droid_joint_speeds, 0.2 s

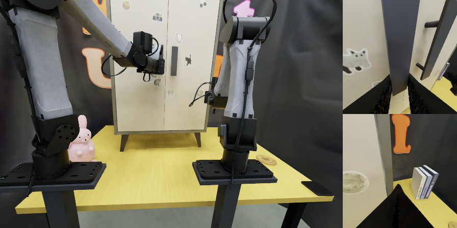R joints -10 102 31 68 9 1, 441 -338 354, 94 -34 -4, -34 -94 1, 0. L joints -36 88 56 28 -14 -1, 419 -27 487, 92 -39 -7, -39 -92 0, 29. Camera -307 -13 447, 96 -11 -26, -10 -99 5

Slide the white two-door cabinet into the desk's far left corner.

[0.01, 0.01, 0.00, 0.00, 0.01, 0.00, 0.99, 0.00, 0.00, 0.00, 0.00, 0.00, 0.00, 1.00]
